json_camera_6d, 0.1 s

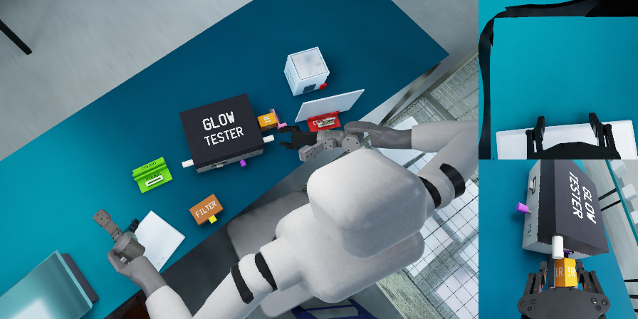R 157 -81 1198, -87 -6 49, -21 -85 -49, 46. L -419 264 1200, -36 -2 93, 63 -74 23, 70. Camera 1263, 1 -27 -96
{"right": {"position": [0.157, -0.081, 1.198], "rotation": [-0.446, 0.529, -0.722, -0.214, -0.846, -0.488], "gripper": 0.046}, "left": {"position": [-0.419, 0.264, 1.200], "rotation": [-0.685, -0.673, -0.281, 0.634, -0.740, 0.227], "gripper": 0.070}}

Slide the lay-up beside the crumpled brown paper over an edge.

{"right": {"position": [0.155, -0.078, 1.200], "rotation": [-0.441, 0.529, -0.725, -0.209, -0.846, -0.490], "gripper": 0.045}, "left": {"position": [-0.421, 0.266, 1.201], "rotation": [-0.700, -0.662, -0.267, 0.622, -0.749, 0.227], "gripper": 0.070}}
